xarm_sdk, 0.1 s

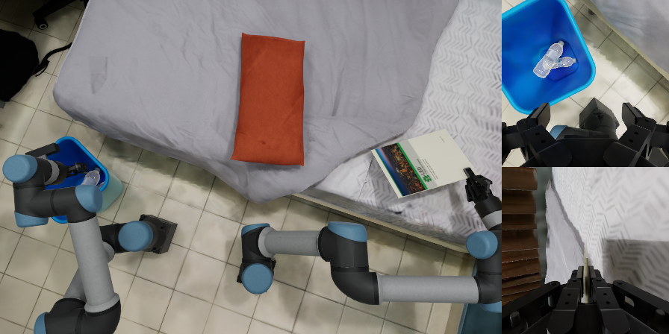R 582 -796 600, 78 47 -40, -35 -21 -91, 6. L 149 470 577, 6 2 -100, 63 -77 3, 85. Camera 194 -158 1804, 14 5 -99, 32 -95 0
right.set_servo_cartesian([581.8, -796.3, 600.3, -113.8, 0.0, -58.8])
right.set_gripper_position(62)
left.set_servo_cartesian([148.6, 469.8, 576.8, 178.5, -3.2, 39.3])
left.set_gripper_position(846)

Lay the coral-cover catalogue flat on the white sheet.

right.set_servo_cartesian([575.2, -807.7, 594.3, -114.0, 0.0, -59.2])
right.set_gripper_position(1)
left.set_gripper_position(850)
